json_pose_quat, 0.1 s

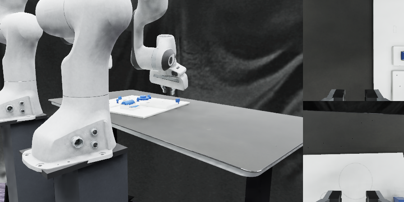R 609 18 63, 33 21 -92, 20 -97 -15, 27. L 401 342 139, 1 0 -100, 17 -99 0, 22. Camera -312 -802 235, 69 70 -18, 72 -70 0
{"right": {"position": [0.609, 0.018, 0.063], "rotation": [0.093, -0.977, -0.083, -0.175], "gripper": 0.027}, "left": {"position": [0.401, 0.342, 0.139], "rotation": [0.000, -0.996, -0.086, -0.003], "gripper": 0.022}}

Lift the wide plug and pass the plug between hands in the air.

{"right": {"position": [0.598, -0.017, 0.074], "rotation": [0.056, -0.966, -0.091, -0.236], "gripper": 0.030}, "left": {"gripper": 0.024}}
